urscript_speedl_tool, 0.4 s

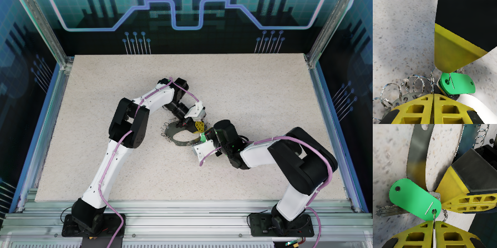R 81 916 491, -37 64 68, -41 -77 50, 3. L 51 935 517, 71 53 -45, -47 -11 -87, 2. Camera 953, -1 86 50, 100 1 0

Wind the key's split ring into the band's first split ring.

speedl(in_tool([-0.001, 0.001, 0.000, 0.00, 0.00, -0.01]), a=5) # right
rq_move(255) # right
speedl(in_tool([-0.001, 0.001, 0.000, 0.01, 0.00, -0.62]), a=5) # left
rq_move(255) # left
